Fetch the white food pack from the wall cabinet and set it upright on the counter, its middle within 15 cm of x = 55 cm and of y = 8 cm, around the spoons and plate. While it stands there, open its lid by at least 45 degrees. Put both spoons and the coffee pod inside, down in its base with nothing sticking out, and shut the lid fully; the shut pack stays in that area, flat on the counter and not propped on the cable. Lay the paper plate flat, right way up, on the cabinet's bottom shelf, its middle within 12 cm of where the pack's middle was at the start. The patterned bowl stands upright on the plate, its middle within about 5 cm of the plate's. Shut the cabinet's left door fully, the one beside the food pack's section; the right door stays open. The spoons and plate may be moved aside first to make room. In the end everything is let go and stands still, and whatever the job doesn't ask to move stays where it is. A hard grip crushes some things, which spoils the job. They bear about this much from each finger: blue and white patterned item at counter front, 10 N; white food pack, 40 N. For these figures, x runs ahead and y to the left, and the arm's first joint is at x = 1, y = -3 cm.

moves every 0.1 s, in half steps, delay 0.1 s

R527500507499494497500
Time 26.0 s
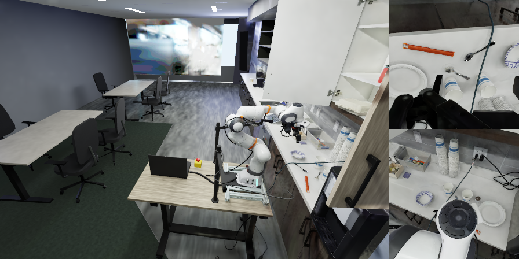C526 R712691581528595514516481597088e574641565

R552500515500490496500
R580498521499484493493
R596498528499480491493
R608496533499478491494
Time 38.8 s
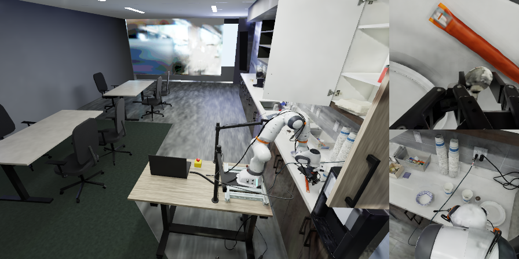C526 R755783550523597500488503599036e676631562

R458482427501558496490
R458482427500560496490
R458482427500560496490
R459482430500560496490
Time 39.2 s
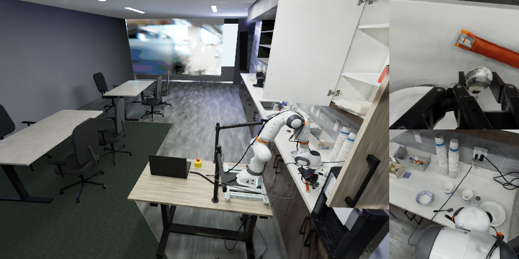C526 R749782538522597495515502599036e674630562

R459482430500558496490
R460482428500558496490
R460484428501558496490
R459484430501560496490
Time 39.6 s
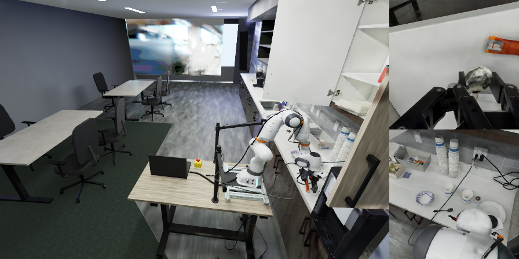C526 R744781526520597489541502591036e673630563

R460486432501560496490
R466504445501550496490
R473522459501542496490
R482548475501528498490
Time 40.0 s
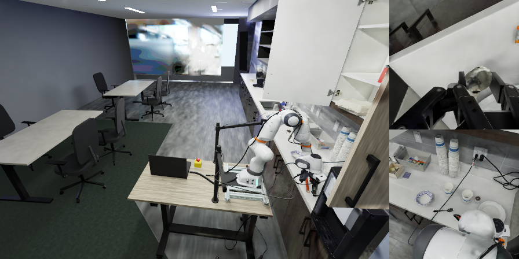C526 R739781517518597485561500579036e674630562

R490568483499518497490
R500566485496512499490
R505558483496506499490
R509538482496504499490
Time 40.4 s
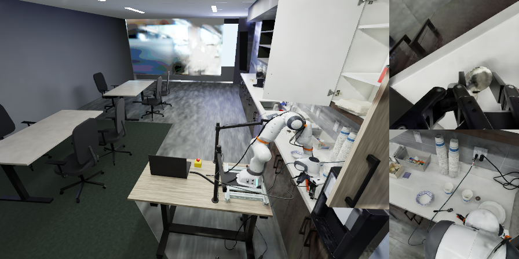C526 R737789516517598486567499575036e678633557

R510520485494504498490
R510508487494504498490
R509502489494502498490
R506500490494502498520
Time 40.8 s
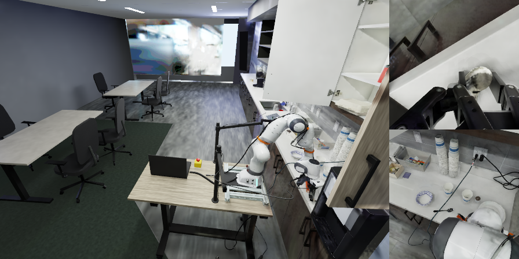C526 R738792516516598486567499574036e681636555

R504502491494502498520
R503502493494502498520
R501504496496500499514
R500486500
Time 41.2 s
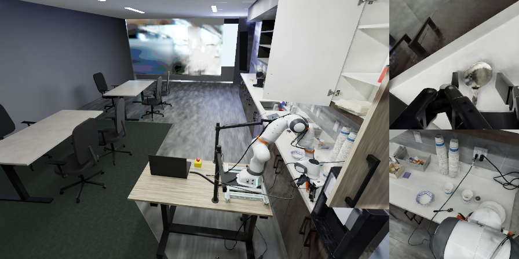C526 R738791515517597484568500574056e682636556

R497468501
R499442508502502501500
R497422523506502502500
R508428559516506504500
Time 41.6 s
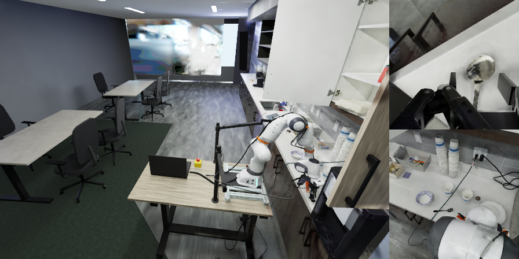C526 R739787512517597481567503574056e680635561

R513446591523508507500
R509468601526510510500
R508482598525512512500
R515488592524514514500
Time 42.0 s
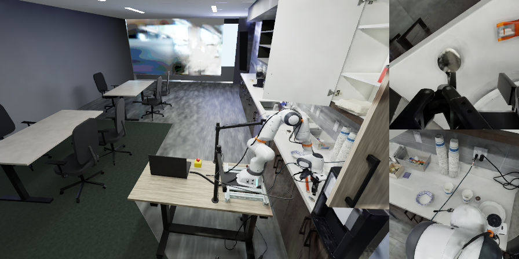C526 R744781526514598489568498573056e675631569

R520490590524514514500
R526488590524514514505
R527488588524514514505
R528488587524514516500
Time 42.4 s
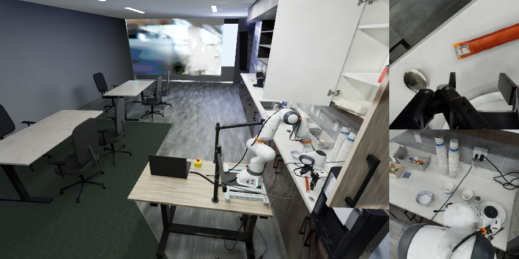C526 R749780540509600500572493569061e674631572

R529488587521516517500
R529490587519518516500
R529492587517518518500
R529494587515520517500
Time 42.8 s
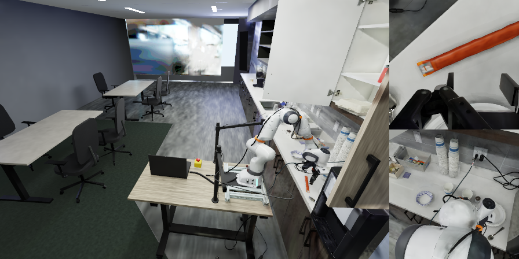C526 R755778553505599510576490564061e674632574

R529492587514522519500
R530492586514522519500
R530488586514524519500
R531486584512526518500
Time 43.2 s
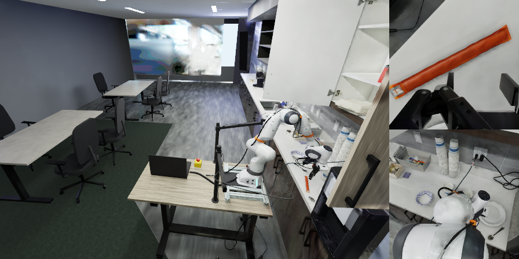C526 R761777567500598517581490557061e676633577

R531486584511528520500
R531484584510530519500
R533482584510530519500
R529484578508528518500
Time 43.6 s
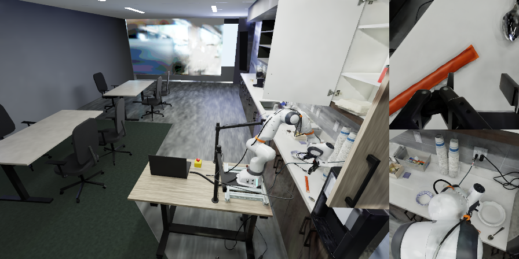C526 R767774581497597523588492547061e678635580

R520488558505524515500
R514490545505522515500
R511490537505520515500
R508490533505518515500
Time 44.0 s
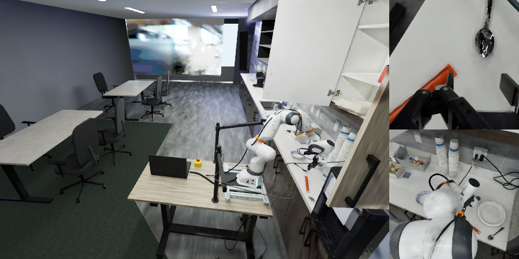C526 R771773589495596526591494540061e679637582

R508490529503516514500
R505492526502514512500
R503492520502514512500
R500494517502512512500
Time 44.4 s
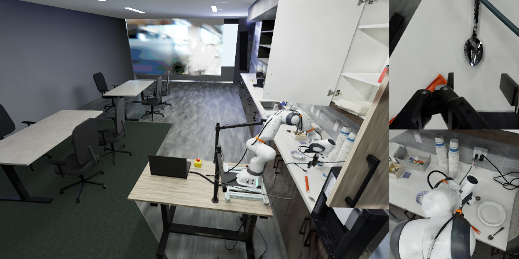C526 R773771594494596528594495535061e680639583

R498492516502512512500
R498492514502512512500
R497492514502512512500
R494494509501510509500
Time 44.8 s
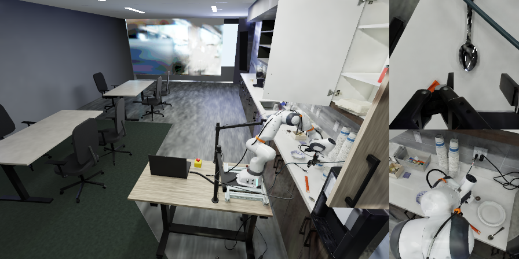C526 R774771597494596529594496533061e681639584

R492496503501508509500
R489496500501508509500
R490496498501508509500
R490496498501506509500
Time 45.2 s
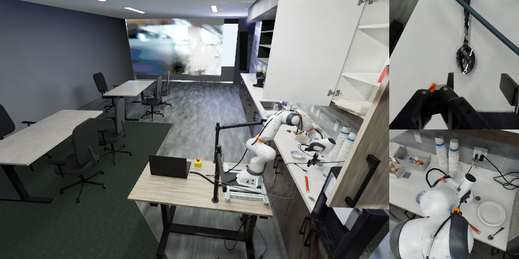C526 R775771598494595529595497532061e681640584

R490496498501506509500
R491496494500506506500
R495496491499504504500
R496498490
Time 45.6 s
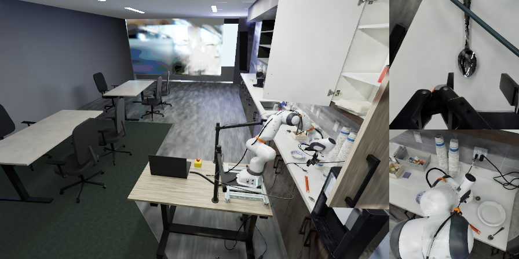C526 R774771599492595530596499529061e681640584

R497498492
R497498492
R498496495
R499496497
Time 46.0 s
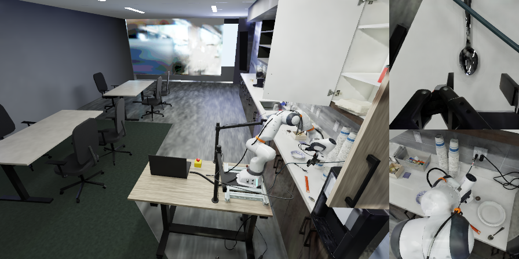C526 R774771598491595530596500528061e681640584

hold
R499496502
R497498501
R497498501
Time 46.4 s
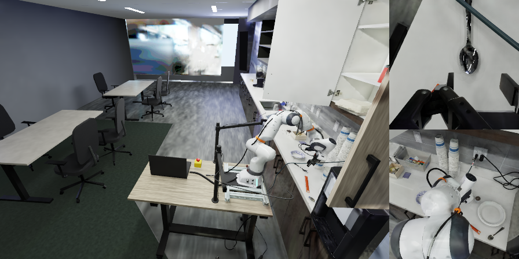C526 R774770598491595529596500529061e682640584

R497498501
R497498501
R497498501
R497498501
R496512505
R494524509
R493552519502498501500
R492578525
R495598528
R500610526
R506600524
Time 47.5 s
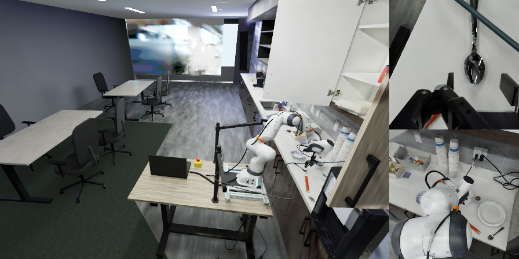C526 R771778601489595529596502529061e684642586

R509588521
R516564515500498494500
R520546508502498494500
R522534505503498493500
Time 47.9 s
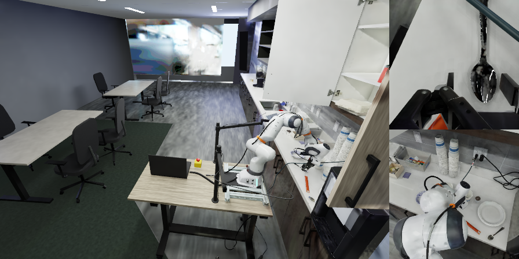C526 R769789604488595528596504529061e687647589

R523530503503498493500
R521528502503498493500
R518526503502498494500
R518524503502498494460
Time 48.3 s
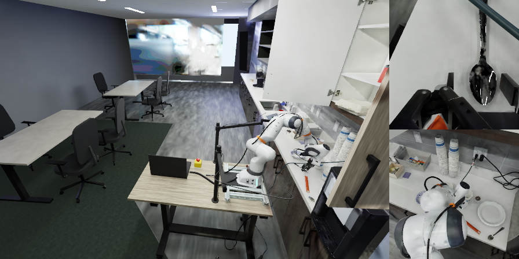C526 R769790604488595528595503530061e688649589

R518522503502500494460
R516520502502500494460
R516520502502500494460
R513520501502498494462
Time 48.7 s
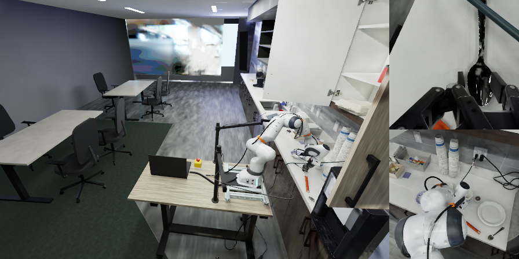C526 R770791605489595529596502529028e689649589

R509516499501498496472
R504510500501500498482
R499512497500500500487
R493514497499500502490
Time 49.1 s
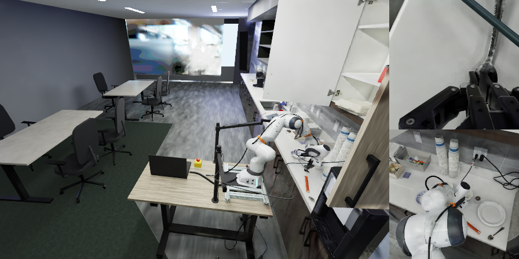C526 R773790605491595530595499530009e689650589

R491516496497500501491
R491516496497500501491
R491516496497500501491
R491516496
R491516496
R491516496
R489516496
R497508481497496501491
R503502465497494501491
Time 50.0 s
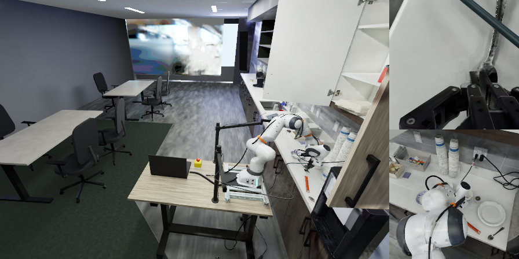C526 R773790605491595530595499530009e690650588

R509500445497482501491
R511500431497470503492
R511502425496462505493
R512504423495458507494
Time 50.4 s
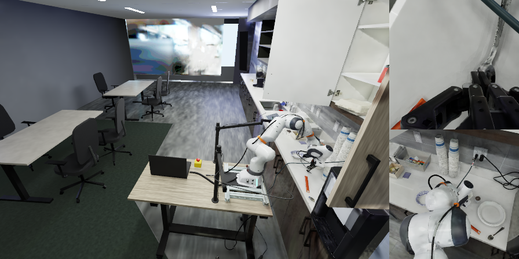C526 R776789598490595530592497540005e691651586

R499484439495464507495
R487462458495472507495
R470430477495482507495
R458402492496488505496
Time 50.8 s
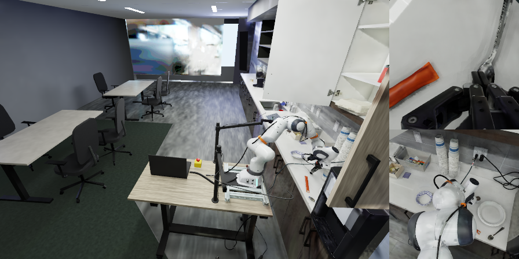C526 R778787591485595527585498553004e693651582

R460410499497494503496
R460428499
R457454495498500506496
R455474493495500507496
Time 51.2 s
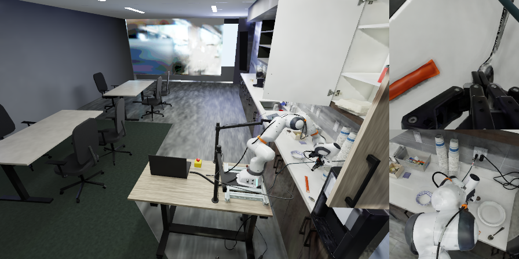C526 R778779591486595528583496555004e690647581

R459482490494500509496
R463482491494500509497
R469480496495502507497
R480482501
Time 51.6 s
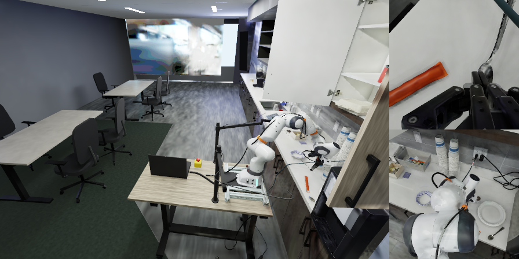C526 R774777590483595526583500556003e688645581

R488488502
R496496500
hold
R503504497
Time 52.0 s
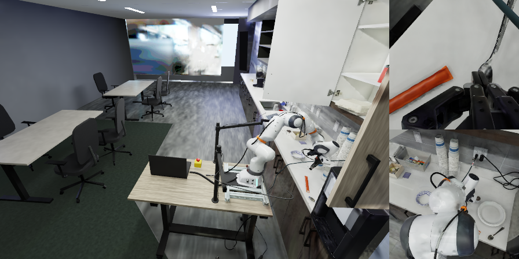C526 R772775591483595526584501555003e686643581

R503504499
R504504500
R504504500
R504504500
R504504500
R504504500
R504504500
R509518506498498499497
R512532513494498498497
R516544519493498497497
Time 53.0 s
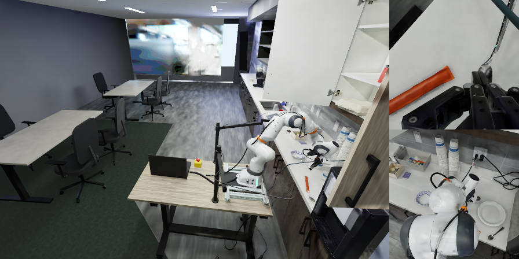C526 R772776591482595525584501555003e687644582

R523552524489498496497
R526546517489492496497
R527538507491486494497
R529526492494480493497
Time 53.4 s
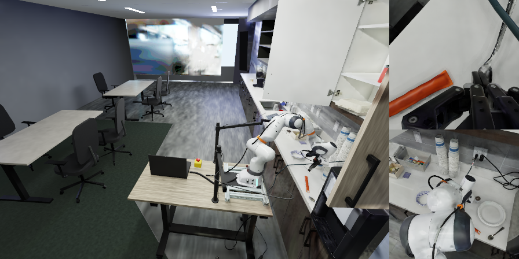C526 R771782593480596521581504558003e688647584

R530516480499474493497
R527510476500468494497
R525506476502464494497
R519506480501462496497
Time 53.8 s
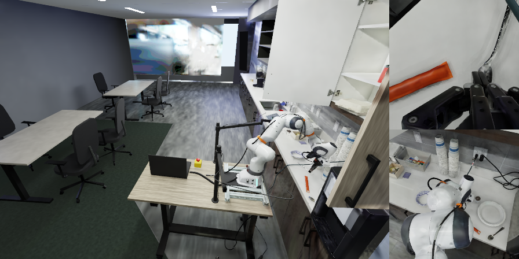C526 R773784590480597516573504568003e690649585

R514504486503462499497
R511504489503462499497
R509504493504462500497
R507504492504462500497
